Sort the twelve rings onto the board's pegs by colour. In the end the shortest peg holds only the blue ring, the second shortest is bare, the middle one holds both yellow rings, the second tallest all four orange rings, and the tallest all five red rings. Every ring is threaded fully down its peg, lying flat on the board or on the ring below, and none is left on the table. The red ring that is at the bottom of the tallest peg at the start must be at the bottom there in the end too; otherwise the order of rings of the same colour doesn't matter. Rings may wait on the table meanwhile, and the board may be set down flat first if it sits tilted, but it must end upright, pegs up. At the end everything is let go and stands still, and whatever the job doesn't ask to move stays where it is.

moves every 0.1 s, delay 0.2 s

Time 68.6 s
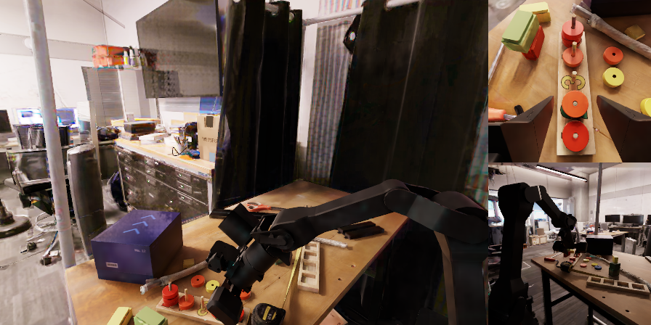C514 R483608360443580517528499596053

R500504500
R500502500500500500477
R500501500500500500477
R501502500500500499491
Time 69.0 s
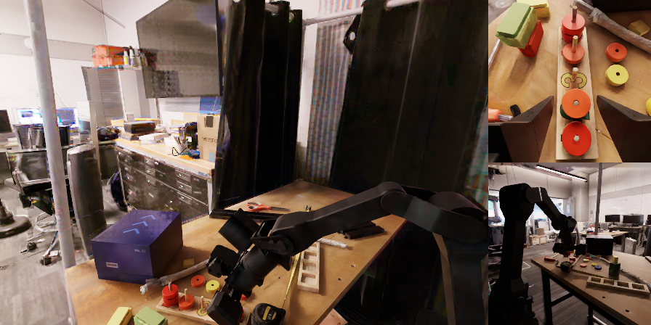C514 R483610360443580517528499596046

hold
hold
hold
R500495500500500500507
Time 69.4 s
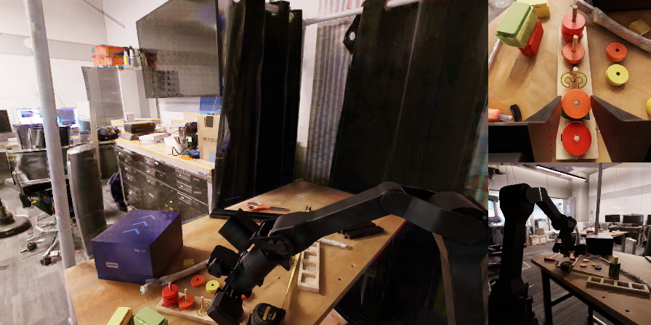C514 R483610360443580517528499596034

R501489500
R500484500
R500488500
R500488500
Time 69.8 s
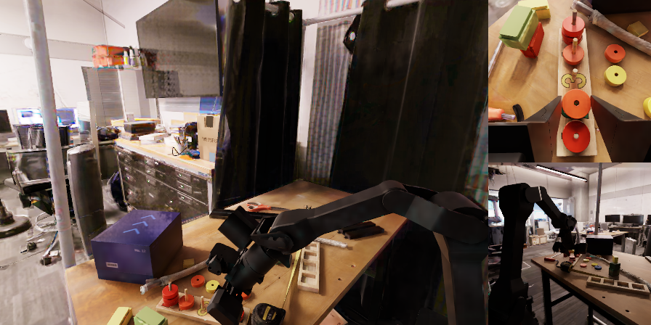C514 R483608360443580517528499596034

R500487500
R501484500
R501489500
R500494500
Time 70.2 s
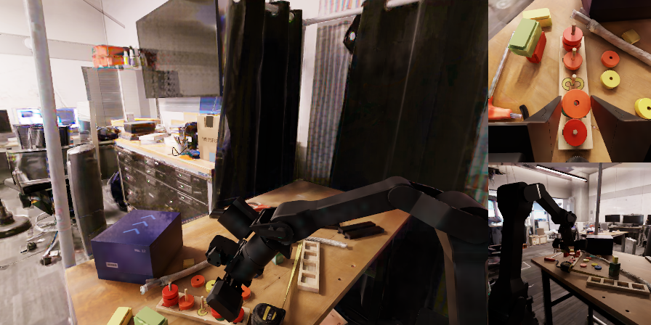C514 R483603360443580517528499596034

hold
hold
hold
hold
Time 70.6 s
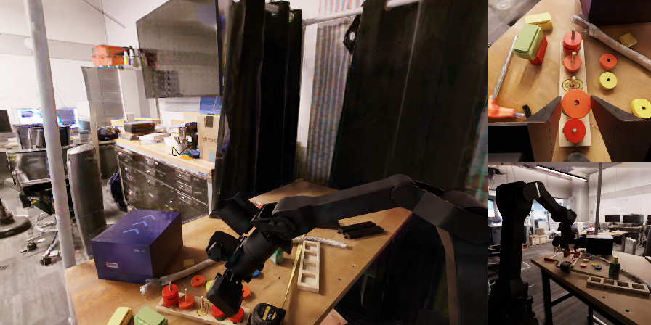C514 R483601360443580517528499596034

R495499502
R483497505
R470497509
R461497512
R461499512
R467501510
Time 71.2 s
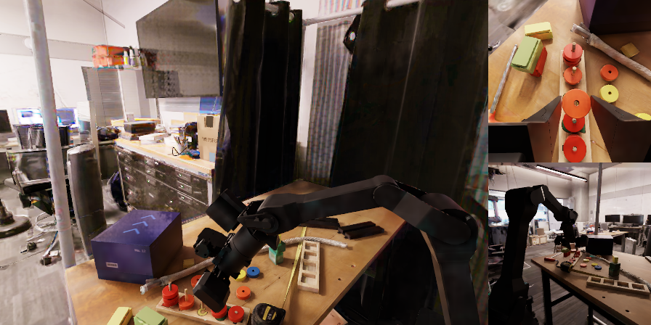C514 R474600363443580517527499596034

R478502506
R491502503
R498501501
hold
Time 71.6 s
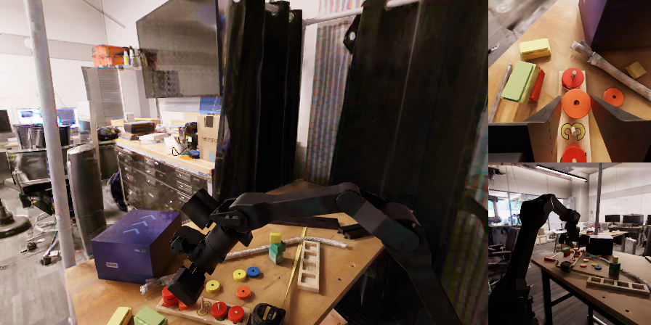C514 R463601366443580517527499596034

hold
hold
R500501500
R499502500
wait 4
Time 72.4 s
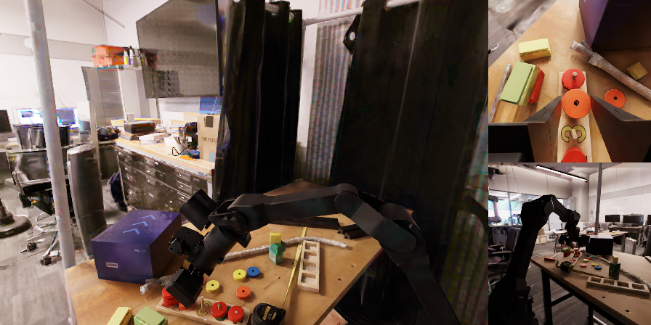C514 R463602366443580517527499596034

hold
R501501499
R501501500
R500502500
R500503499
R500505500
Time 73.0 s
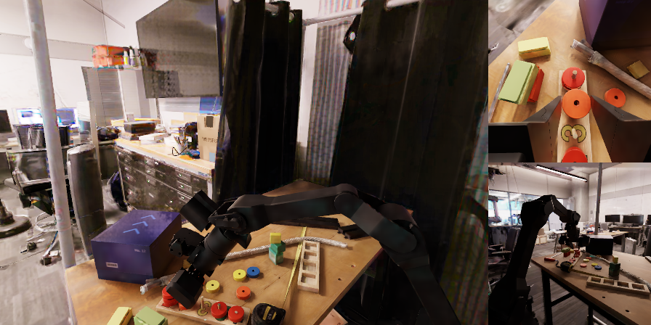C514 R463602366443581517527499596034

R500505500
R500503500
hold
hold
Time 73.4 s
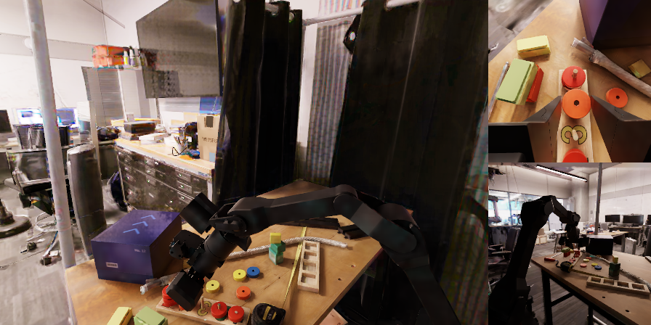C514 R463604366443580517527499596034

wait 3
R500504500
R500508501
R500510500
R500509500
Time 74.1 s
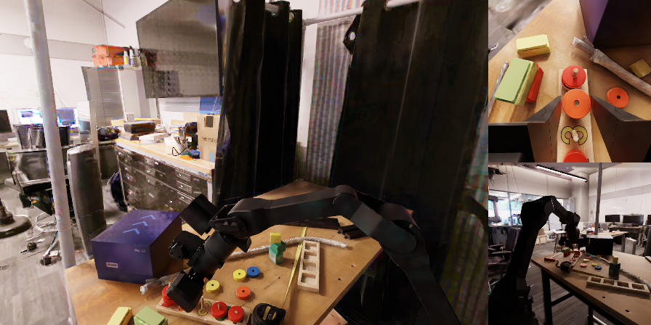C514 R463605366443580517527499596034

R500507500
R500507500
R500507500
R500505500
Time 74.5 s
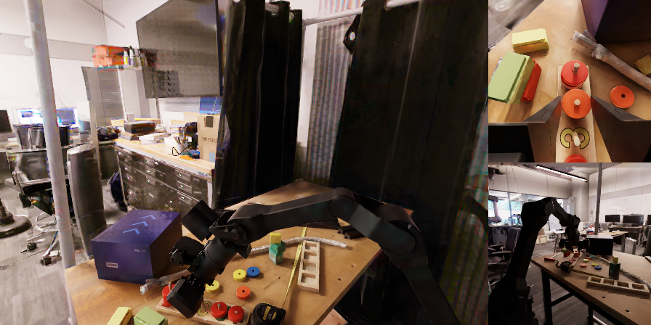C514 R463608366443580517527499596034

R500503500
R500502500500500499519
R500501500500500499519
R500493500500500500510
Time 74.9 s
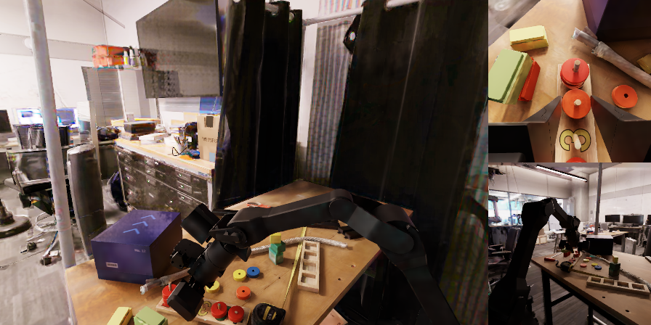C514 R463610366443580517527499596038

R500488500
R501485500
R501490500
R500497499
